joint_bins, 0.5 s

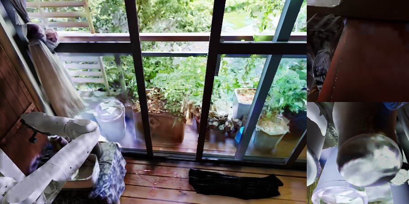R joints -76 -12 92 88 32 -1 85, 577 137 628, 30 -7 -95, 24 97 0, 89. L joints 55 120 -40 -154 18 -46 81, 196 319 845, -2 1 -100, -5 100 1, 89. Camera -262 -742 1707, 73 13 -67, 12 -99 -7

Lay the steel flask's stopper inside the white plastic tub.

126 131 131 125 125 129 126 255 128 128 128 128 128 128 128 253
